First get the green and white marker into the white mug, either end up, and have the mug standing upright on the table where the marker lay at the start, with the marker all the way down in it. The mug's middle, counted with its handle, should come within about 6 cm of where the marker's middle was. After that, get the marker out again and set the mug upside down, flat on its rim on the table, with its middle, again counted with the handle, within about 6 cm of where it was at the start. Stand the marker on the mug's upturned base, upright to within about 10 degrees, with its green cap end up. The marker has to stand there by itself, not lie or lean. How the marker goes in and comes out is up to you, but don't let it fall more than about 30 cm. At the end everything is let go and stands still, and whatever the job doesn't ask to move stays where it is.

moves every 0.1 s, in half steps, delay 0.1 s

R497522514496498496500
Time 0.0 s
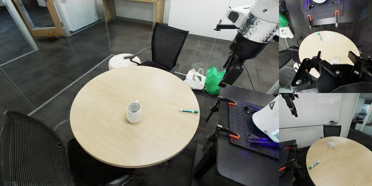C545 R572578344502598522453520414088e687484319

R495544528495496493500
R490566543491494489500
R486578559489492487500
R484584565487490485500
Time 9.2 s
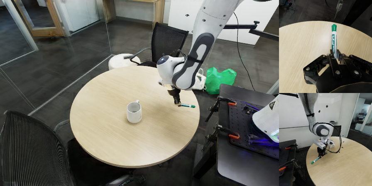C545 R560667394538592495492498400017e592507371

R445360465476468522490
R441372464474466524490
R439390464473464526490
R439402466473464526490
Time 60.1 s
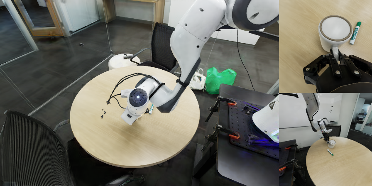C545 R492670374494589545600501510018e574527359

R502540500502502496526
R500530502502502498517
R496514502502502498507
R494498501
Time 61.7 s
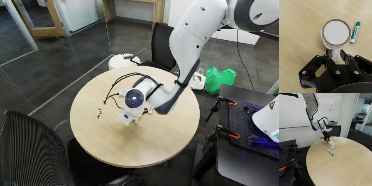C545 R490663372496589546600502506044e575523358

R561428536474510500513
R570456551466514501509
R575484559457516504516
R574498563451518507508
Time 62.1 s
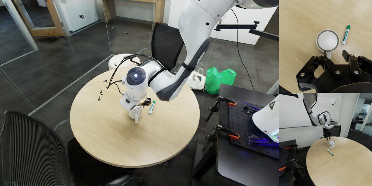C545 R497654379500594534600501497059e583513365

R552502543463510507507
R548502541463512509505
R545502536461514510506
R530498523469510509500
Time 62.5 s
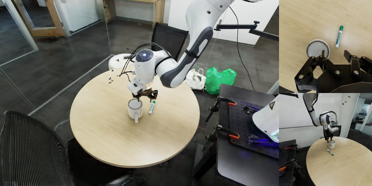C545 R507655388502599516599500486072e591511377

R535500535467510511500
R534502539467512511500
R527504533469510511500e551508557
R523508532471510513506
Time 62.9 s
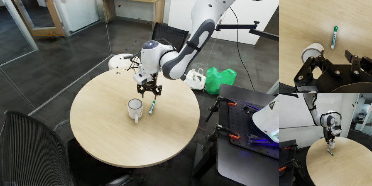C545 R513655394502600503598499479071e598511384

R515510528473508514506
R510510521477508512500
R503508514483504510500
R501508512485504511500
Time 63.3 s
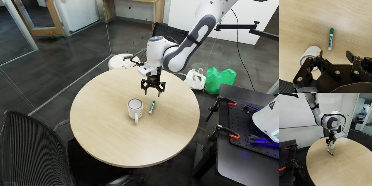C545 R518655400499599490596498473077e604512391

R497506510487504511500
R499504512487504509500
R499504516487502509500
R500504516487502509500
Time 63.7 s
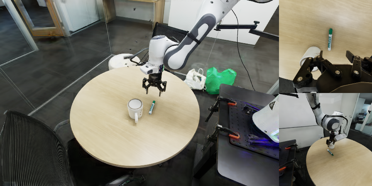C545 R519656401497599485596498471077e607513394

R500504518489502507500
R499504514491502507500
R495504512493500505500
R493502507493500505500
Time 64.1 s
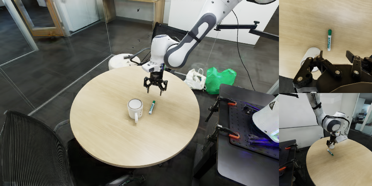C545 R521656403495598481595498468077e610514396

R491502507495498506500
R491502507496498504500
R491502507
R491502507
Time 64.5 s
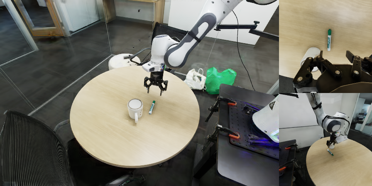C545 R521656402495598480595498468077e610515397

R489500509
R491502509
R493502507
R496502504
